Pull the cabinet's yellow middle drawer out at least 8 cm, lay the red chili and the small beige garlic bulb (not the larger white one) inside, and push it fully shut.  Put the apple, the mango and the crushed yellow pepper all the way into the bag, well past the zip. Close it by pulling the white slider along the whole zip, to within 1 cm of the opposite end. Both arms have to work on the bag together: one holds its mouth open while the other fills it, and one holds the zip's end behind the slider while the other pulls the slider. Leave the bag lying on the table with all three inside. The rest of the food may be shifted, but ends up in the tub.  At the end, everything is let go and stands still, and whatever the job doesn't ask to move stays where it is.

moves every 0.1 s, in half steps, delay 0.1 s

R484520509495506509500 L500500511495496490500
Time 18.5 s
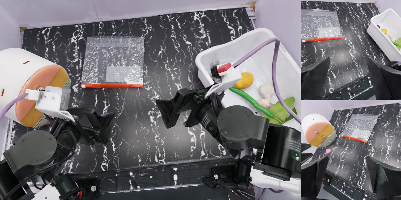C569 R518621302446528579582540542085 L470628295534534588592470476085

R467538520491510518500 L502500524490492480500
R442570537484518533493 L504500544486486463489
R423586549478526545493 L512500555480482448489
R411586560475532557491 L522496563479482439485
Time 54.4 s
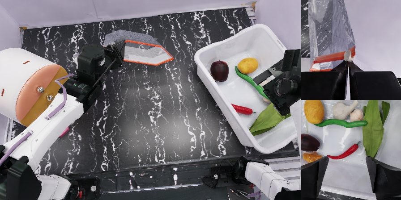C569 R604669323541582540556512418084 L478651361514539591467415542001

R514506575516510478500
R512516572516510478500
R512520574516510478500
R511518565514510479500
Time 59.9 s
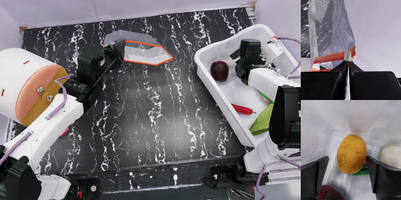C569 R607698369557558558560518422084 L478651361514539591467415542001

R513542498
R511542498
R510538495
R509532493
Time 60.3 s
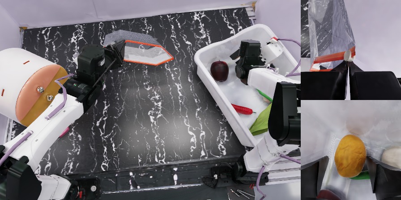C569 R608700370557558558560518422084 L478651361514539591467415542001

R507526492
R508526490
R506526489
R506526489
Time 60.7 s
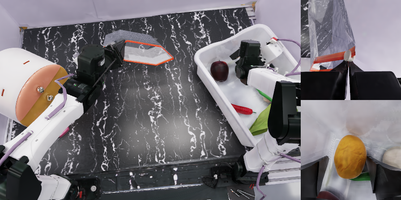C569 R608701370557558558561519423084 L478651361514539591467415542001

R506524489
R504516495
R501510496
R499510496
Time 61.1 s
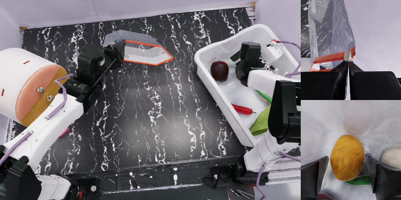C569 R609703370557558559560519423084 L478651361514539591467415542001

R498510493
R498510493
R498510493
R498510493
R498510493
R498510493
R498510493
R498510493
R498510493495500502460
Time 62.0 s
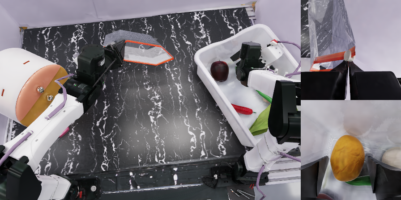C569 R609703370557558559560519423084 L478651361514539591467415542001

R498510493495500502460
R497508497497498503460
R496506499497498501460
R496504499497498501460
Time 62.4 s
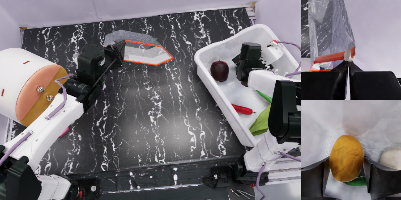C569 R610703369558558558560518422067 L478651361514539591467415542001

R496504499497498501460
R493484495
R488464492
R478432484
R469400478
